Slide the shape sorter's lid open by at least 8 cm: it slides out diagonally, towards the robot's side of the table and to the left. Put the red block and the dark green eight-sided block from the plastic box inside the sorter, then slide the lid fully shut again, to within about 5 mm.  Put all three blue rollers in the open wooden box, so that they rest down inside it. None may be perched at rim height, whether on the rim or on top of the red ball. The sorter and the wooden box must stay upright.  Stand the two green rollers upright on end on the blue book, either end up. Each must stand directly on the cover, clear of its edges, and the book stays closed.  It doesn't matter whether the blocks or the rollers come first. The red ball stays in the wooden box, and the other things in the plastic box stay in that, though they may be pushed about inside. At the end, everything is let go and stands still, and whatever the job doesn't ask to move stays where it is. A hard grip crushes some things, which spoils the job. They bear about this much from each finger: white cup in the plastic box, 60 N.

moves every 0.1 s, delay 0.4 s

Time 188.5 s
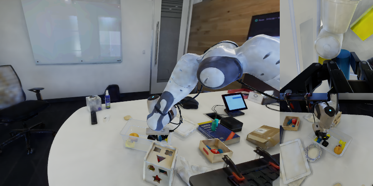C520 R541660451521597511404518522030e571513372

R550428481497501502490
R545449482
R552456481497500502490
R555459480498500503490
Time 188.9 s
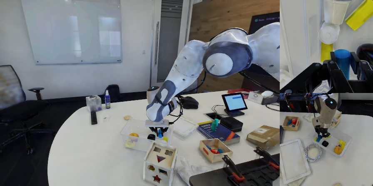C520 R541642450520597511404517524030e575501368

R559468481498499504490
R559476483499499505490
R557483483499499505490
R541489488500498504490
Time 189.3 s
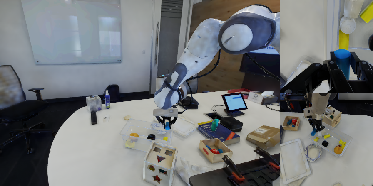C520 R554629447518598507405516528030e583486365

R538496489501498504490
R538502490501498504490
R543507490501499505490
R533505493501499504490
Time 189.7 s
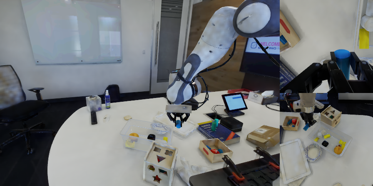C520 R570624444516599504406514530030e591477365

R534506493501499505490
R534506493501499505490
R538508491500500506490
R530505494501499505490
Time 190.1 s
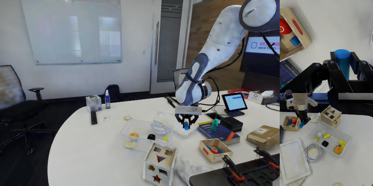C520 R582626441514599504406512531030e596475366

R532505494501499505490
R534506494501499505490
R539508492501499505490
R531505495501499504490
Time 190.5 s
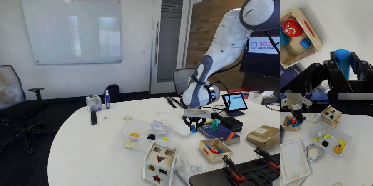C520 R592630439511599502406510533030e600474370

R533505495502499504490
R534506495502500505490
R537507493502500505490
R533505495502499504490
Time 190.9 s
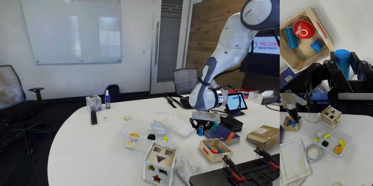C520 R602634437508600500406508534030e605474375

R531504496502499503490
R525503497502499502490
R521503497
R519503498
